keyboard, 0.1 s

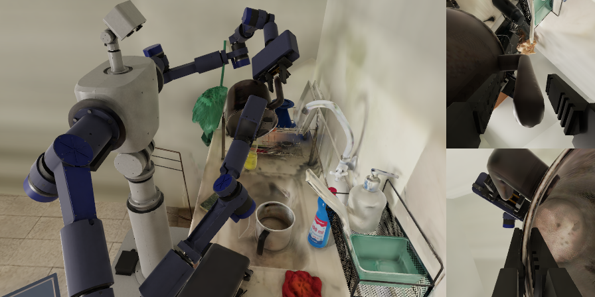R 96 338 713, 33 -24 91, -15 94 30, 4. L 153 304 769, -1 41 -91, 65 -69 -31, 38. Camera 857, 0 56 83, 100 0 0

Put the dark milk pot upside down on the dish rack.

R> x4 L> d1 x8
